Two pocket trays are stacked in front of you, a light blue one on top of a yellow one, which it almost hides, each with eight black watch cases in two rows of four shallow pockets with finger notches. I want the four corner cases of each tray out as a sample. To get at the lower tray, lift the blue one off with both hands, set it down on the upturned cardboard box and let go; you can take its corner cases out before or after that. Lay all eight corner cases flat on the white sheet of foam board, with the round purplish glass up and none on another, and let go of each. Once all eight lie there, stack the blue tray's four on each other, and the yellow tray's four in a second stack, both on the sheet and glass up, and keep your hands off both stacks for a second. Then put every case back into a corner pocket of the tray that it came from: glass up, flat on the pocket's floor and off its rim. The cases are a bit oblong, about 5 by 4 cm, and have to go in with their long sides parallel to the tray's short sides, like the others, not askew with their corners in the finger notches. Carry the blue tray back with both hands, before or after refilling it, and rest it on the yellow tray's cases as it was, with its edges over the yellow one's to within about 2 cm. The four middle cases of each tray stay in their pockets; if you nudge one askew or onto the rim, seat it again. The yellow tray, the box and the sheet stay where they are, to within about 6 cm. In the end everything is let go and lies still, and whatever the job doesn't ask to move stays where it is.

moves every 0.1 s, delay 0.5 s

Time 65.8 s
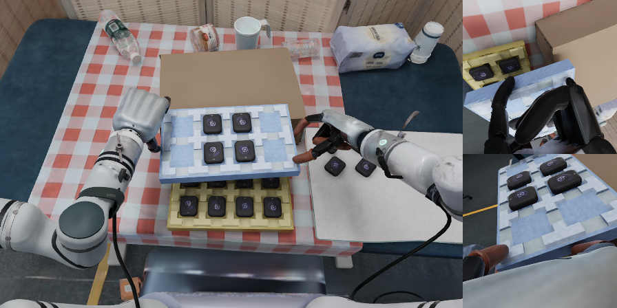C560 R537641338415552497514528595069e613555285 L463641347541589519511474596075e403589282

R485500529499496502500 L506499532500501499500
R484502528499496501500 L505501531
R485504528499496501500 L506502531
R487503514499497501500 L508501518
R488504510499497501500 L509502515
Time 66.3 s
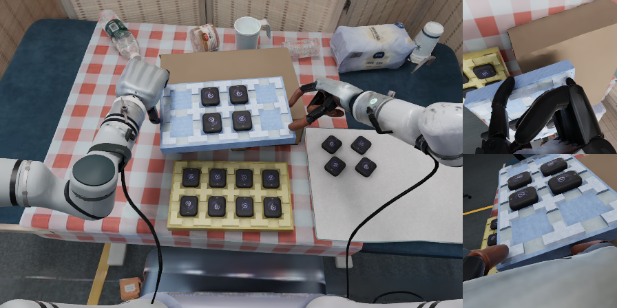C560 R536638356415552495511527596069e606551292 L462639363540589521509473596075e406583289

R487506513499497502500 L508505518500501498500
R487506514499497502500 L508504518
R488503506499497501500 L509502509
R487503503 L509504506
R488506503 L510506507
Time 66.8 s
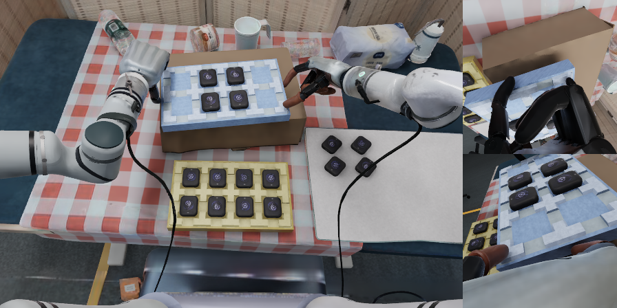C560 R534640371415552494510527596069e600553297 L460640377539590521508473596075e409581293

R489507502 L510506507
R488505501 L510504505
R488503500 L510504504
R489502499 L510503503
R489504497 L511504500
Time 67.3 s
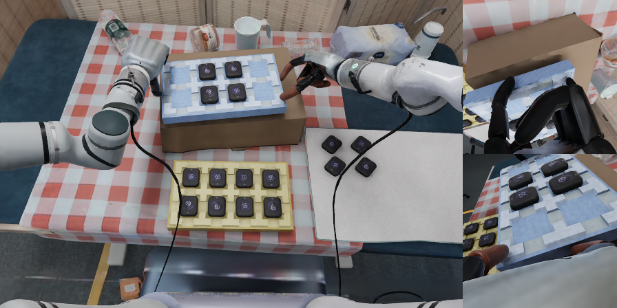C560 R533643378415552493509527596069e597558300 L459643384538590522507473596075e412581295

R489505495 L511506499
R489506494 L511506498
R489503494 L511504498
R489501494499498502500 L511502498
R489500494499498502500 L511501498
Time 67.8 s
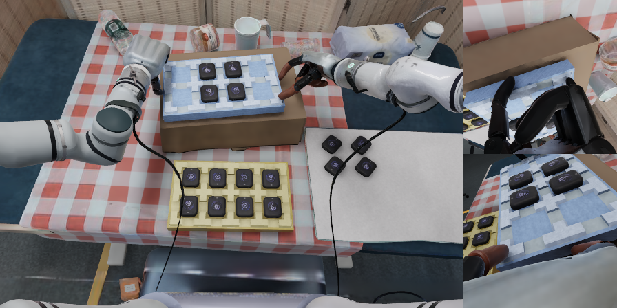C560 R533645380415552493509527596069e595561301 L459645387539590522507473596075e413582296

R489500493499497501500 L511501498
R489500493499497501500 L511501498
R489500494499497501500 L511501498
R489499494499497501500 L511501498
R489499494499498501500 L511501498
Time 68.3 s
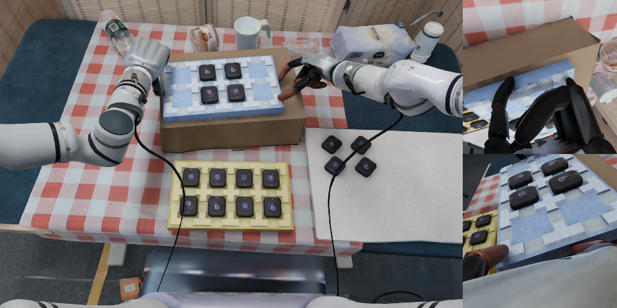C560 R533647381415552493509527596069e595563301 L459647387538590522507473596075e414583296

R494501495499498501500 L505502498
R499503497499497502500 L500502499
R506504499499497502500 L491502498
R514502501 L483501497
R511495501500500499480 L479499495
R504488500500500499480 L481496493
R492482494503494498492 L490498495
R488480490506490496500 L495500498
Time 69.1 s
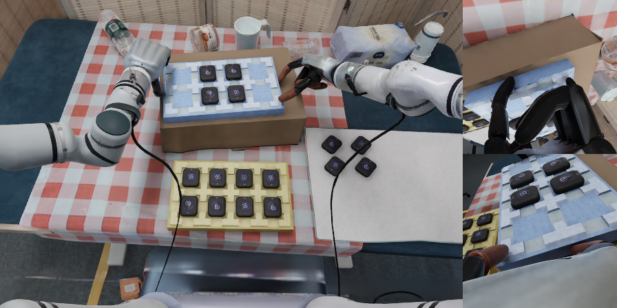C560 R534647380414551491507528596069e596564300 L459647387540589521509473596075e413583295

R483483486508487496500
R482487485510485495500 L498502499
R481493484510485495500 L498502499
R480496484509485495500 L498502499
R480500482509485495500
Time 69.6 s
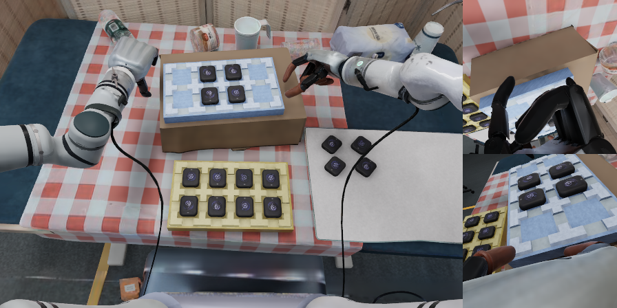C560 R535643379416553488502526597053e599563299 L452645385540589521509473596075e407581292

R480501482509485495500
R480502482509485495500
R479503483509484495500
R479504483509484495500
R480505483509485495500
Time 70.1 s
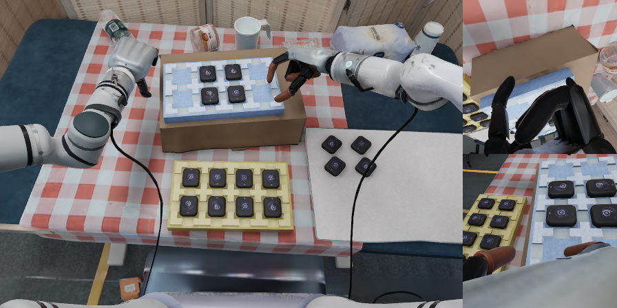C560 R526638372427564477478510597053e602564296 L452645385540589521509473596075e407580292

R481506483509485495500
R480506482509485495500
R480507483509485495500
R480507483509485495500
R480509483509485495500
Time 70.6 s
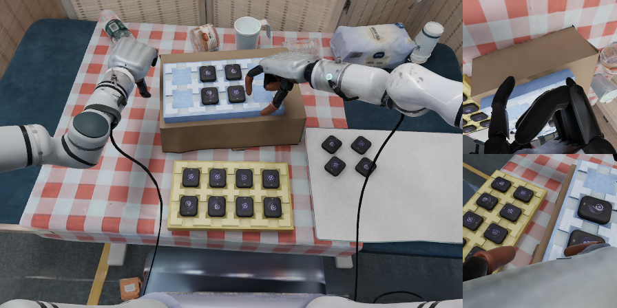C560 R516639363442576470452498588053e602571295 L452646385540589521509473596075e407581292

R480509484509485495500
R479509483509485495500
R480509483509485495500
R480511483509485494500
R480512483509485494500
